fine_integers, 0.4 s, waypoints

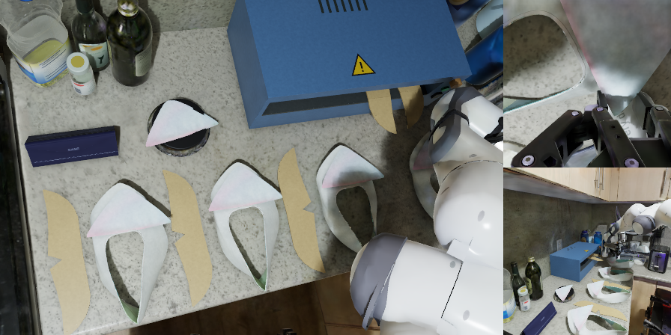R 587 -532 60, -2 -25 -97, 96 -26 5, 32. Camera 301 203 953, 27 -23 -94, -6 -97 22
58721,-53157,5998,23439,17763,-2430,3152

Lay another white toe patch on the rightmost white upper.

58685,-53207,6005,23446,17754,-2430,4834
